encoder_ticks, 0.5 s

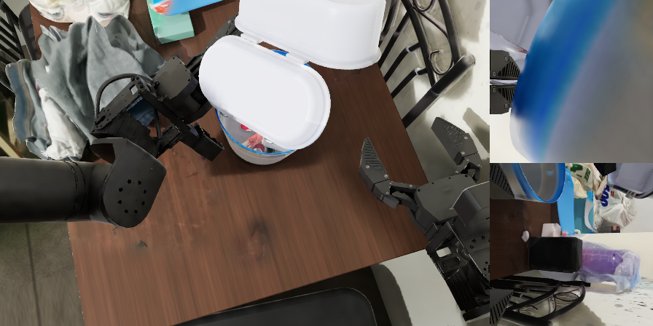R joints 49 -9 -6 -147 -10 17 3, 376 -243 141, 96 11 -27, 11 -99 0, 108. L joints 86 153 36 -102 -42 65 38, 525 -57 249, 46 -83 33, 83 26 -49, 5. Camera 159 29 777, 29 -5 -95, -18 -98 0
2611,1951,1977,381,1936,2239,2078,108,3026,3785,2460,886,1568,2788,2482,5

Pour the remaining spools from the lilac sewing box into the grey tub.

2611,1951,1977,381,1936,2239,2078,108,3002,3765,2440,853,1563,2778,2473,0
